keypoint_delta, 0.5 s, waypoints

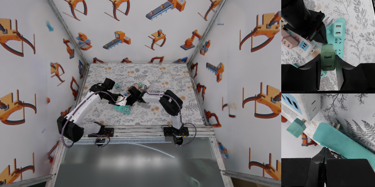R -139 891 395, -64 76 14, 53 56 -64, 0. L -160 784 357, 56 83 1, -32 22 -92, 28. Camera 943, 1 87 48, 100 -1 0

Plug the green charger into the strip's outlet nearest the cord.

R501504499505504499506503499 L501432671510492566478505517
